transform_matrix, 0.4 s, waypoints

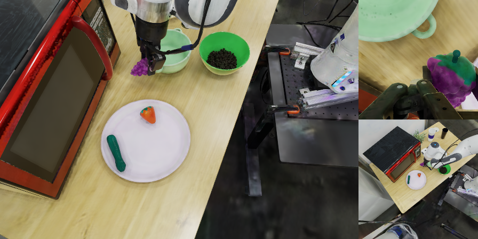R 586 114 104, 15 9 -98, -50 87 1, 44. Camera 464 547 637, 4 -45 -89, -100 -8 0
matrix: -0.854 -0.497 0.152 0.586 -0.488 0.868 0.094 0.114 -0.178 0.007 -0.984 0.104; gripper: 0.044

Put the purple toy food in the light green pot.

matrix: -0.839 -0.513 0.179 0.553 -0.503 0.858 0.103 -0.016 -0.207 -0.004 -0.978 0.102; gripper: 0.005
